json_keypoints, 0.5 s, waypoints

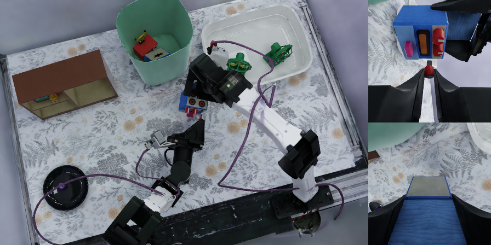R 411 -57 187, 44 13 -89, -38 -87 -32, 72. L 320 -32 162, 92 -40 -1, -12 -31 94, 14. Camera 57 88 1387, 22 -6 -97, -27 -96 0
{"right": {"points": [358.2, -72.1, 293.4, 428.6, -16.5, 201.4, 394.1, -96.5, 172.5]}, "left": {"points": [210.3, 16.0, 163.4, 318.2, -37.3, 177.7, 322.3, -26.9, 145.6]}}

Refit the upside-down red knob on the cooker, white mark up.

{"right": {"points": [360.7, -75.3, 294.3, 424.3, -37.5, 196.4, 405.2, -82.1, 180.1]}, "left": {"points": [208.2, 16.2, 171.8, 317.0, -34.3, 183.1, 319.7, -28.7, 164.1]}}
